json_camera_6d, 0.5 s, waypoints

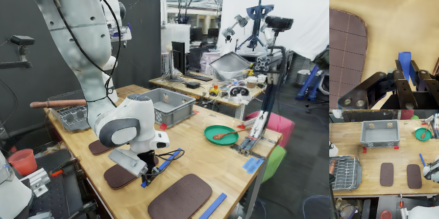R -69 272 618, 2 90 43, -80 -24 55, 18. Camera 546, -5 -90 -43
{"arm": {"position": [-0.069, 0.272, 0.618], "rotation": [-0.598, 0.350, -0.721, -0.801, -0.243, 0.547], "gripper": 0.018}}

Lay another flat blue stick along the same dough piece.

{"arm": {"position": [-0.084, 0.287, 0.578], "rotation": [-0.727, 0.323, -0.606, -0.685, -0.289, 0.668], "gripper": 0.000}}
